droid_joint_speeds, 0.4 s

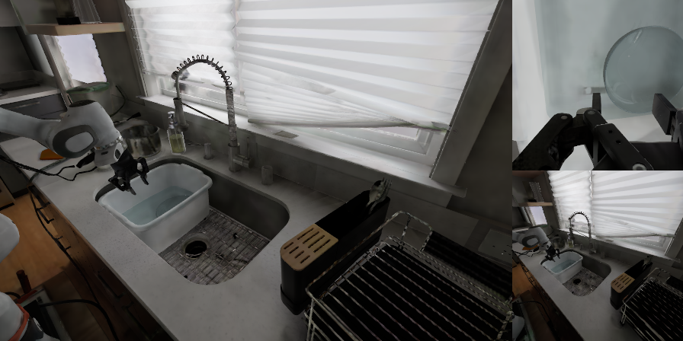R joints -60 -40 96 -136 49 140 87, 448 279 17, 21 -4 -98, 97 9 21, 50. Camera 156 -567 560, 63 57 -52, 66 -75 -2

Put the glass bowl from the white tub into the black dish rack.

[-0.08, 0.03, 0.10, -0.02, 0.08, 0.06, -0.01, 0.41]
